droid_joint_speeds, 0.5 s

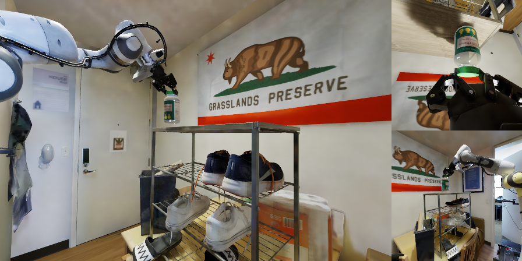R joints -8 9 29 -62 -14 117 9, 691 177 803, 74 10 -67, -16 99 -3, 62. Camera 264 -516 594, 65 76 3, 76 -65 2

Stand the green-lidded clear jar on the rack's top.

[-0.04, 0.01, -0.01, -0.05, 0.05, 0.02, -0.06, 0.75]
